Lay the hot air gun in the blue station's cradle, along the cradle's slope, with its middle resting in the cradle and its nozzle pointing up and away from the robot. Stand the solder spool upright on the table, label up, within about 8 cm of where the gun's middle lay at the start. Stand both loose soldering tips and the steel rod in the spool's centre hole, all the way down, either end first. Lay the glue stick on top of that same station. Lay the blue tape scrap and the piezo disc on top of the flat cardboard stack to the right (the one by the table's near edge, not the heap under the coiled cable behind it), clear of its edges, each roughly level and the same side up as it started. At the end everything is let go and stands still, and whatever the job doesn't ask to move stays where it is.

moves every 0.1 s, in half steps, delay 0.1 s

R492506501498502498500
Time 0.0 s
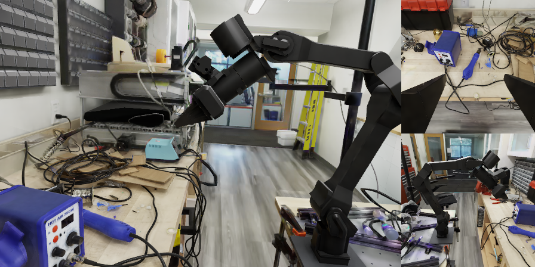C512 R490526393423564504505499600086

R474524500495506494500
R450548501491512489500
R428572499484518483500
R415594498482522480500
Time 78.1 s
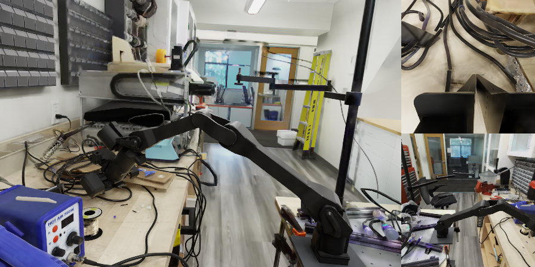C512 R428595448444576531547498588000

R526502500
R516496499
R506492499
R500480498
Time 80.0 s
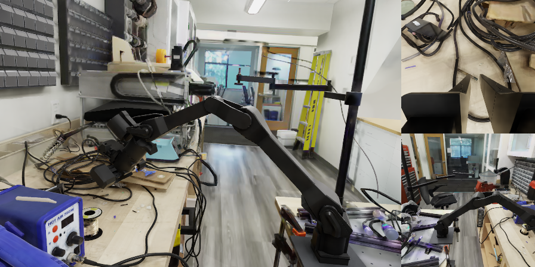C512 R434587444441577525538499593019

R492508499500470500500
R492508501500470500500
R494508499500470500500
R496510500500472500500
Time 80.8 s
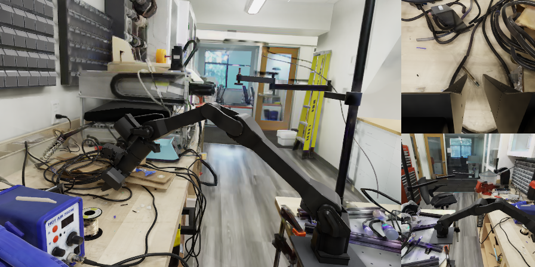C512 R432591444436577499498500600021

R500522500
R502520500
R502520500
R500522498
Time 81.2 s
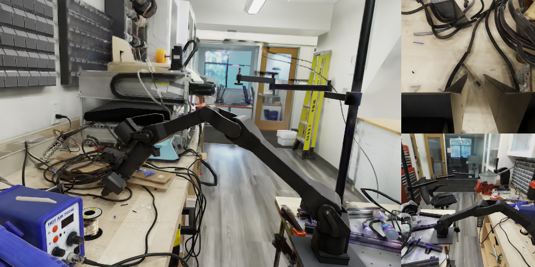C512 R432594444436577499498500600021

R500514498500500500478
R502506500500500500478
R502506498498500498491
R504508500
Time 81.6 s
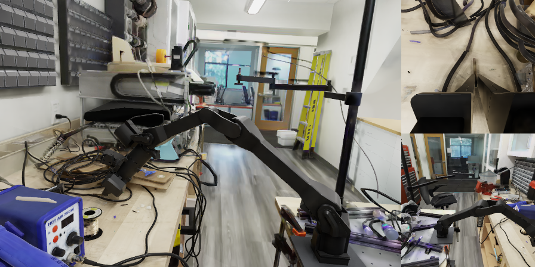C512 R431595444435576499498499600002

R502504498
R502506498
R502476498
R502448498
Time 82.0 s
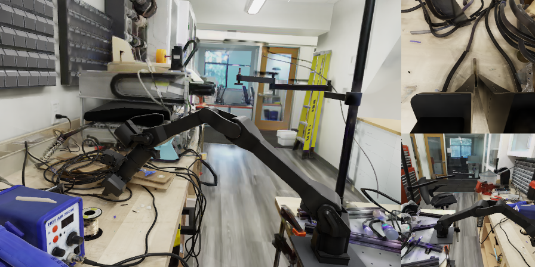C512 R431595444435576499498500600002

R503414486500496504497
R503394472501494508497
R502432478468532505497
R499472492436568500497
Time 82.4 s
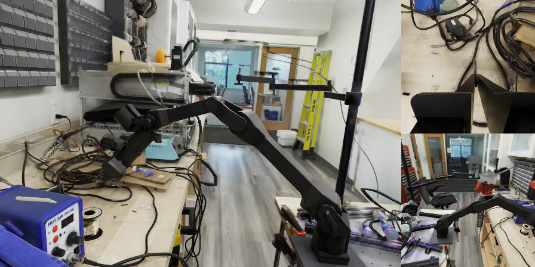C512 R432579439434575497501505600002

R500498502419588497497
R500498504419588497497
R498496500420588499497
R498492502418588499497
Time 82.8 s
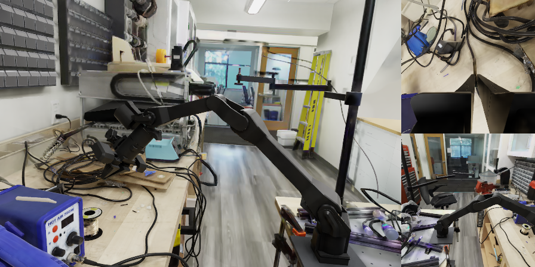C512 R432580439435576497558552562002

R498492500420586499497
R500492502419588497497
R500492500419588497497
R500494502419588497497
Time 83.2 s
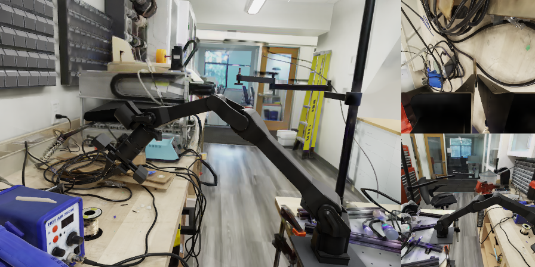C512 R432580439435576497575564483002

R498492502420588499497
R498494502420586499497
R498494502419586497497
R500494502419586497497
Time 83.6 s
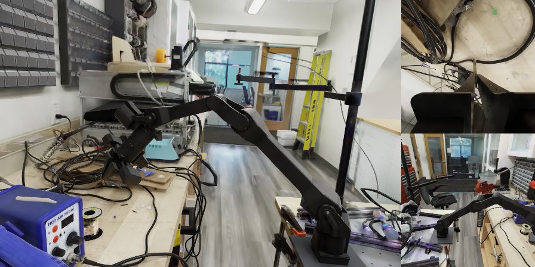C512 R432579439435576497543534416002

R500494500452554500497
R500496500484520501497
R498496502
R500492502
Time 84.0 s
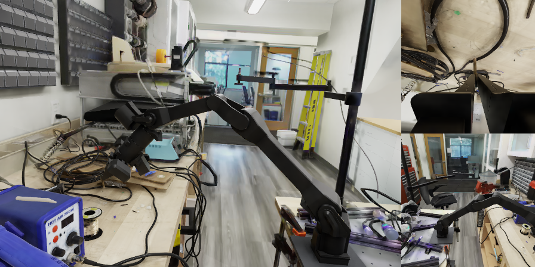C512 R432580439435576497522515403002

R498492502
R498494500
R500496502
hold
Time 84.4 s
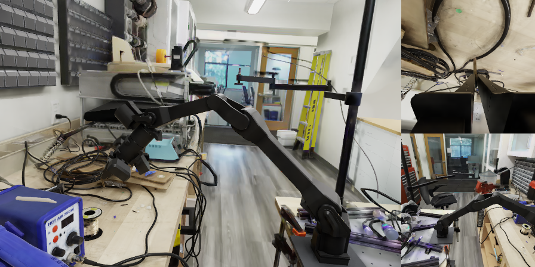C512 R432579439435576497521515403002

hold
R499496488
R496488460496500502497
R497478422492502505497
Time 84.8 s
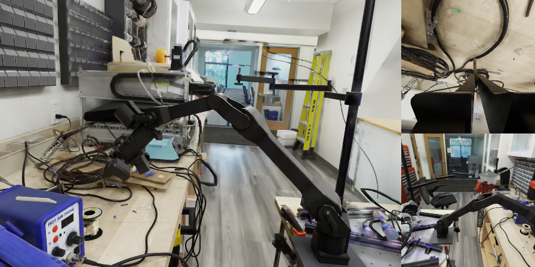C512 R432578436435576497521515403002

R502474391489502507497
R510470373487504507497
R522474365485504507497
R532478371487504507497
